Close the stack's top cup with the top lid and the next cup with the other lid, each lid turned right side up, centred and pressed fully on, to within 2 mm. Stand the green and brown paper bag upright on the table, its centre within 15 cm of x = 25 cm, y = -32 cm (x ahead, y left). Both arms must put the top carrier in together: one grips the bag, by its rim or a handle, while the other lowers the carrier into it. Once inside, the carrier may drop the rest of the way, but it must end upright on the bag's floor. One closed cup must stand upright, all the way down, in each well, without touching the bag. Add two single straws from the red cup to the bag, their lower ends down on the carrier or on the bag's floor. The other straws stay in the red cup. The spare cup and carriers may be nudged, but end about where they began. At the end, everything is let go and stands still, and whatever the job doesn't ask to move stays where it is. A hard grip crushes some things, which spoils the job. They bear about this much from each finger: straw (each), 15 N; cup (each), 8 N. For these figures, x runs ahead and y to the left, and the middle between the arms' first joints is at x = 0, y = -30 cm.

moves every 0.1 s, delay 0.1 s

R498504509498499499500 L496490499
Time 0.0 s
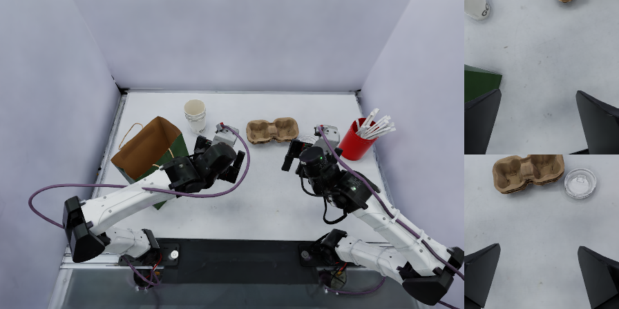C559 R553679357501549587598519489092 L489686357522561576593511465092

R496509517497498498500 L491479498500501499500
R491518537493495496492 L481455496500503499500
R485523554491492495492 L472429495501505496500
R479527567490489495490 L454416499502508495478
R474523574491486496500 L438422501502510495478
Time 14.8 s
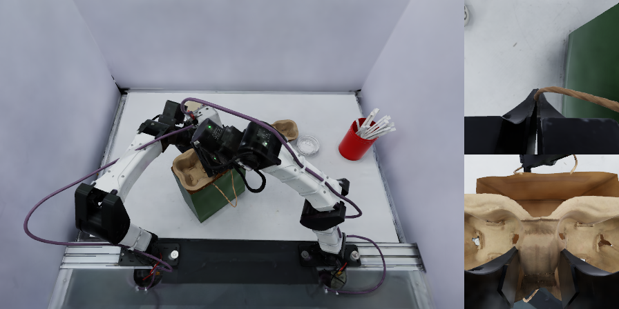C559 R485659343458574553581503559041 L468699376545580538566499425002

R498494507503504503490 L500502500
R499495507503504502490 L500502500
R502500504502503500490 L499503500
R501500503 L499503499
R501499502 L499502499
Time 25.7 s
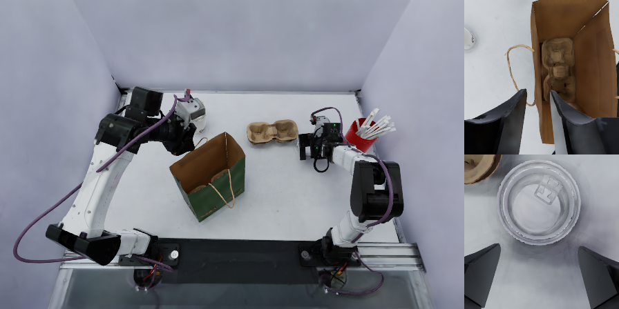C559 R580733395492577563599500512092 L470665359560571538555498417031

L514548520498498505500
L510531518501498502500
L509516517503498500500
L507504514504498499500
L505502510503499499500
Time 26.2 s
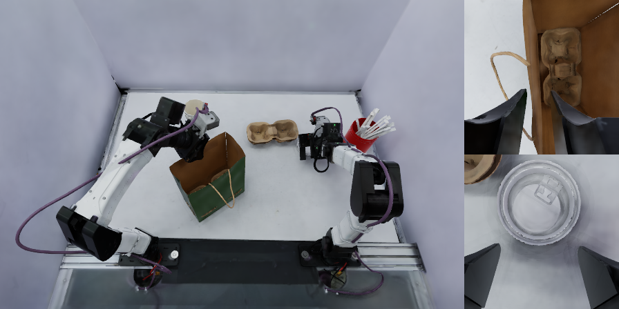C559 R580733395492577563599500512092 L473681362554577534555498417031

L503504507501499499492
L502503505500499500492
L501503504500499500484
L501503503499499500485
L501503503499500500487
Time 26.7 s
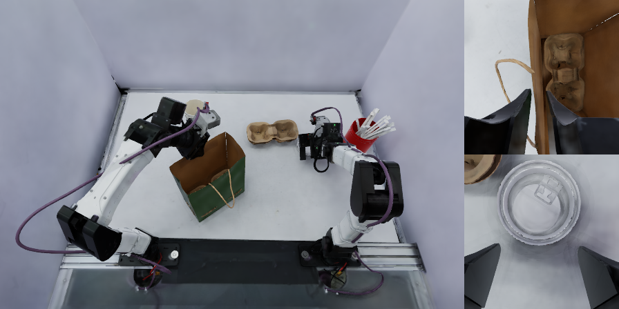C559 R580733395492577563599500512092 L474681364555576536556499417016

L501503502499500500491
L500502501499500500493
hold
hold
hold
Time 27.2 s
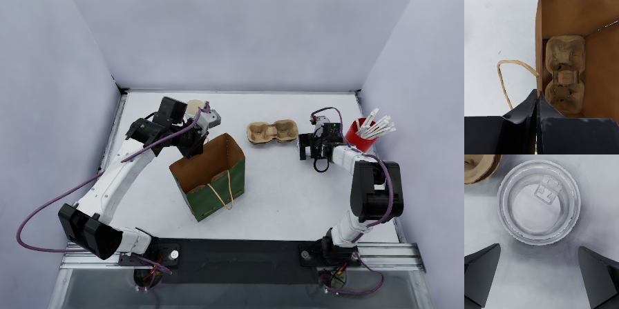C559 R580733395492577563599500512092 L475682364554576536556498417002

hold
L500496500
L500492499
L503487496500499500498
L506482493500498500498
L509482488500495500498
L513483484501493500498
L513489483501492499498
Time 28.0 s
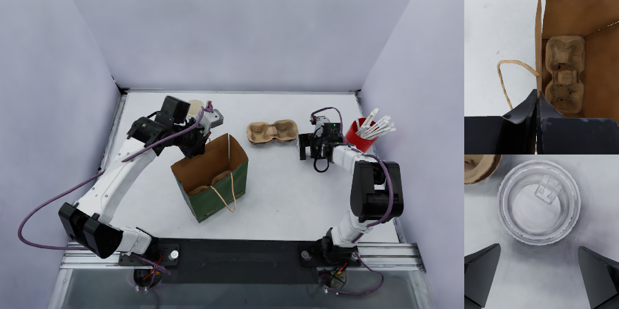C559 R580733395492577563599500512092 L477680363553577535557498418002

L510491484502491499498
L504495489502491498498
L501501494503492498498
L500504499502494498498
L500503502503495498498
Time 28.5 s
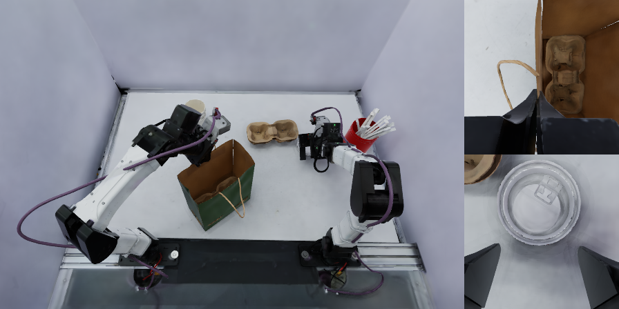C559 R580733395492577563599500512092 L481681357551577538562498421002

L501501502502497499498
L501501502502498499498
L501500502502498500533
L500500501501499500533
L500500501501499500528
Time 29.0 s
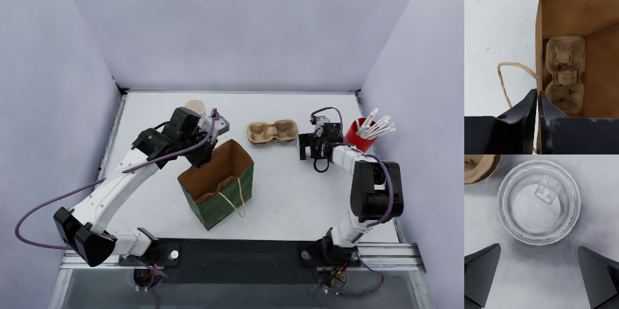C559 R580733395492577563599500512092 L481682357551576540563498423019

hold
hold
hold
hold
hold
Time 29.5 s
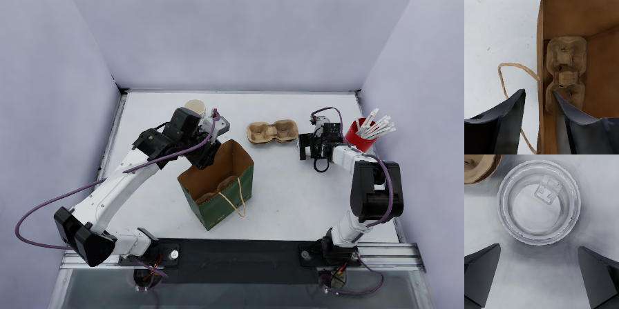C559 R580733395492577563599500512092 L481682358550576541564499423034

hold
L496489496
L493479493
L489463485501500500521
L487446479501500499521
L497444467502500498540
L506453455501500498537
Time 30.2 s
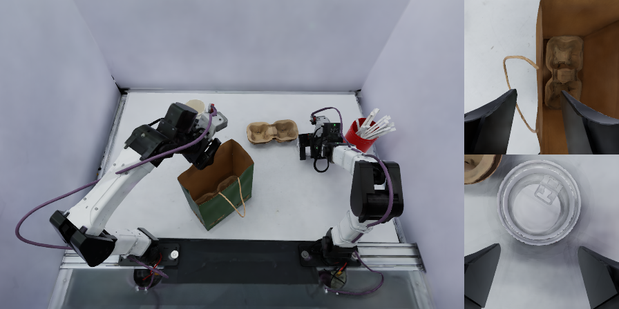C559 R580733395492577563599500512092 L480672356551575542564499423058

L510470452499500500530
L508479460498497500510
L499487480499495501500
L494492492499494501500
L492494499500495501500
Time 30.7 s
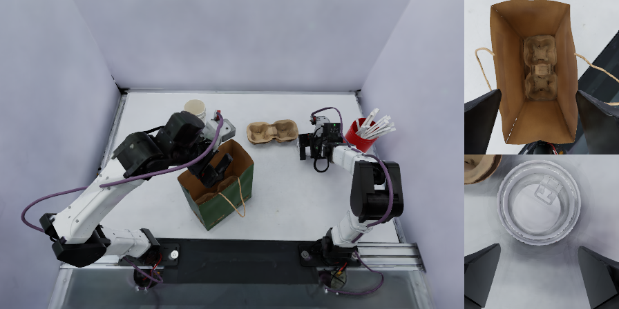C559 R580733395492577563599500512092 L486662341555573540560499420091

L493493500500496500500
L494492501
L495492501
L496493500
L497496500
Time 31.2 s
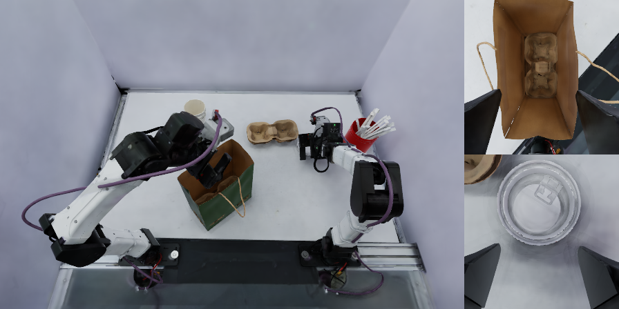C559 R580733395492577563599500512092 L484661340553574542563499422091

L498499500
hold
hold
hold
hold
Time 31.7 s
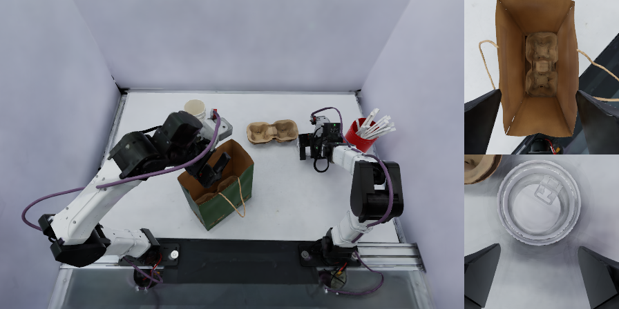C559 R580733395492577563599500512092 L484661340553574542564499423091

R498500504 L509498512500497495500
R497500508499500500500 L517496523500495490500
R496501515 L533492543499490480495
R495502518498501500500 L549490557499487472495
R494504518 L556488568499487465495
R495505516 L557487572499488462500
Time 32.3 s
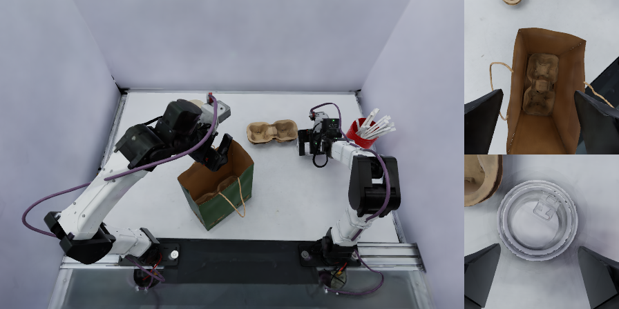C559 R579732401492577564599500512092 L489658353557565550573488433087

R496505512 L550485576500489460500
R497504508 L546480578501490458500
R498503503 L536478580503492456500
R498503499 L528477581504494455500
R499503497498501500495 L514479580506497455500
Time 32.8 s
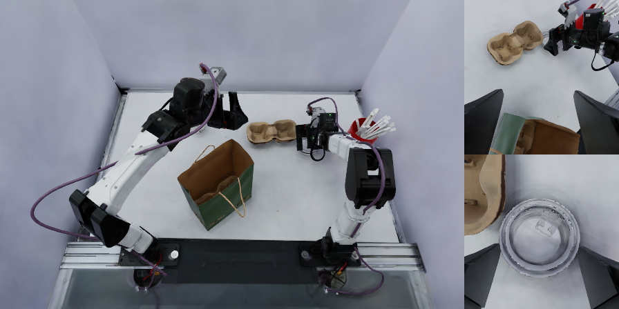C559 R578733406491577564599501513092 L502656383567539563573454449087

R499503497498501500495 L505480577508499455500
R499503497498501500495 L490485570510503456500
R499503497498501500507 L479488563512505458500
R499503497 L467495548513508461500
R500503497 L460499535514510465500
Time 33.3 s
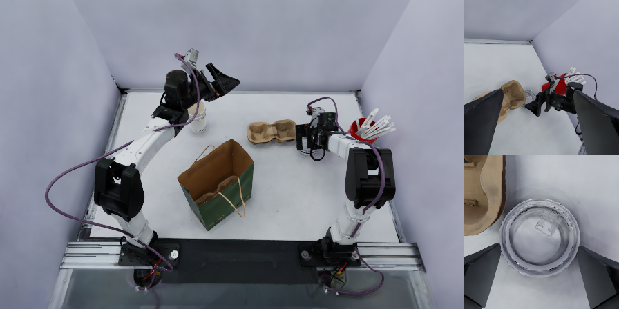C559 R578733406491577563599501512091 L496656417570501572548425455087

R501499497 L459504515515512471500
R502495497 L460507502515513477500
R505483496 L469507491514513483500
R507471496 L477506486512512488500
R507452498501501501500 L491503484509510493500
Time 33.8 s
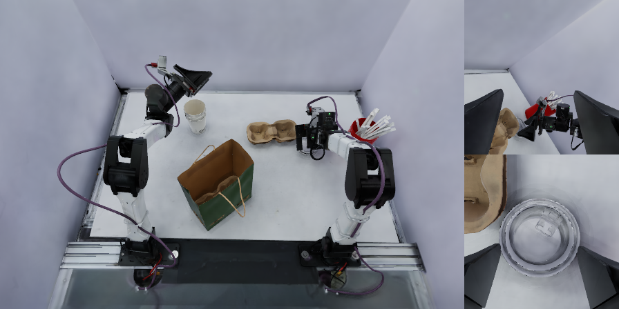C559 R578733405492579561599501512091 L477661429568471568520419445087

R505435501504502503500 L501503484506508496500
R480429518510506515500 L506505486503506499500
R457434531513511527500 L506509490501504500500
R430444540512514541500 L506513493499503501500
R410451543511514550500 L505515494499503501500
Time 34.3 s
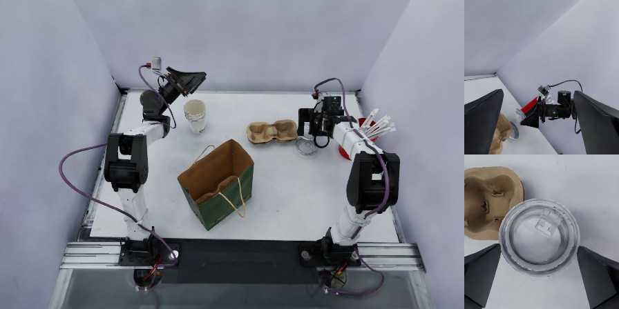C559 R573714411488574567599513505091 L474658426570462561512423438087

R399449545509512556500 L504514496
R397443543507511560500 L503510498
R397431536504508562500 L502506500
R397421530502505564500 L501502500
R398415517498501564500
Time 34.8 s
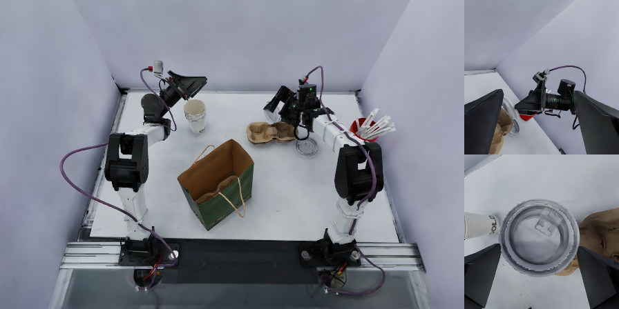C559 R535701424458554573573568491091 L475662425571463560512422438087

R400413508494497565500
R409416496490492561500
R418418489489489557500
R438429486490489547500
R454437487492490539500
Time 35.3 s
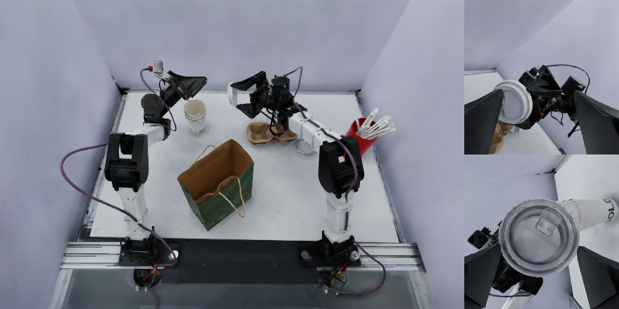C559 R498680426429525566514597479091 L475662425571463560512422438087

R475452491497493526500
R490463496502496517500
R499472498505498510500
R502476499506498506500
R502480499507498505500
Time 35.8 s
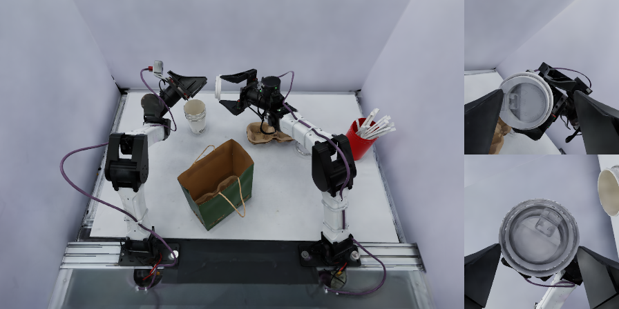C559 R488671423422513561491595469091 L475662425571463560512422438086

R502481499507498504500
R502483499507499503500
R501487499506499502500
R501491499504500501500
R501494500
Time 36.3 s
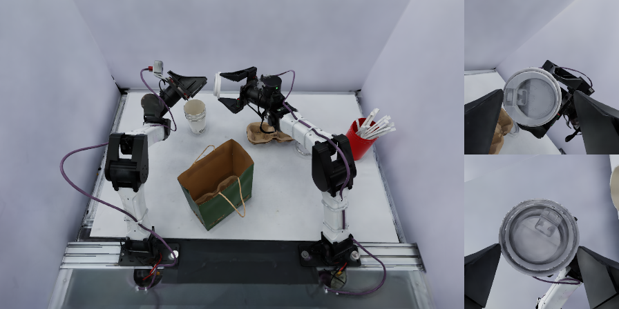C559 R488667423420507560488596473091 L475662425571463560512422438086

R502497500
R502498500
R502499500
R502499500
hold
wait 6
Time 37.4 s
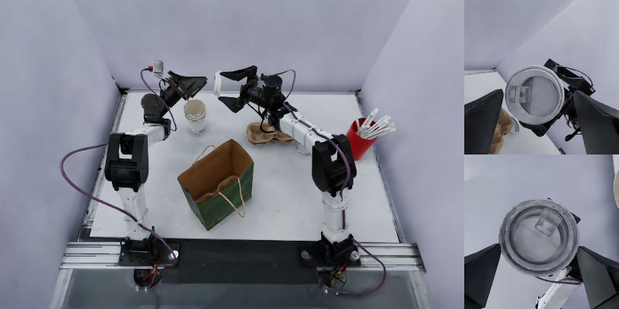C559 R488666423420506560488596475091 L475662425571464560512422439086

hold
L504503500
L507506500
L514510500
L519514501
L520514503
L519512504
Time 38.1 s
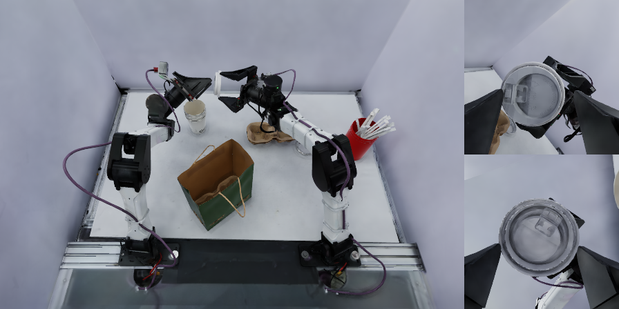C559 R488666423420506560488596475091 L480663424572464559510421439086

L512507504502497501500
L506504504502496501500
R499502500 L502503504502497501500
R498502499 L501503503502497502500
R498502499 L501504503502498502495
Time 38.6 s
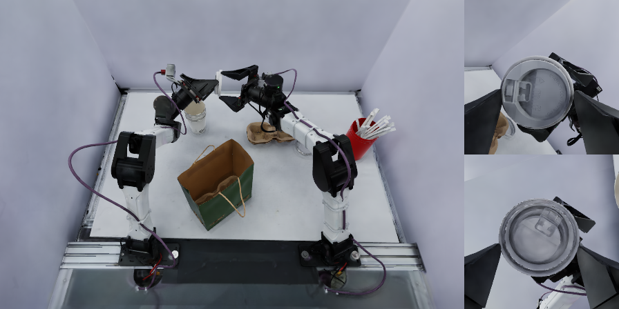C559 R489666423421506560488596475091 L484665425572464559510421440086

R498502499 L500504503502498502495
L500504503502498502494
L500504503502498502494
L500503503501498501495
L500502501501499501494
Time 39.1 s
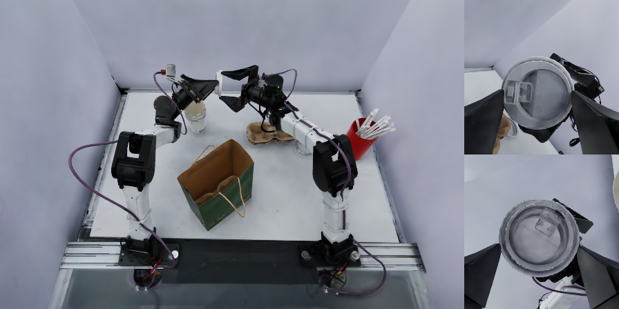C559 R489666423421506561488596475091 L484665425571464560511421439079

L501502501501500501494
L501501500500500500494
L500501500500500500495
L500501500500500500507
hold
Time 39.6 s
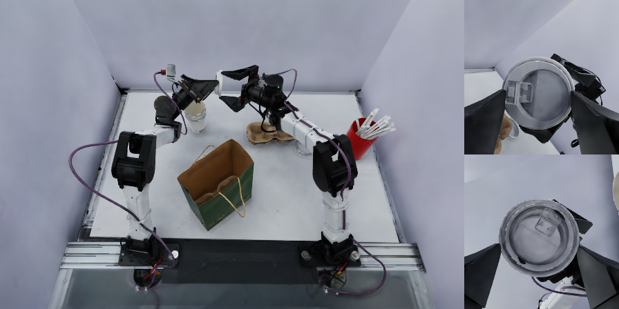C559 R489666423421507561488596475091 L485665425571464560512422439077

hold
hold
hold
R499500500500499500514
hold
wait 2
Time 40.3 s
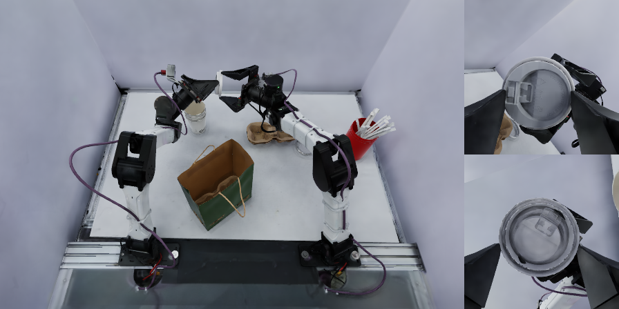C559 R489666423421507561488596475092 L485666425571464560512422439077

hold
hold
R501499496
R502498492
R513498484
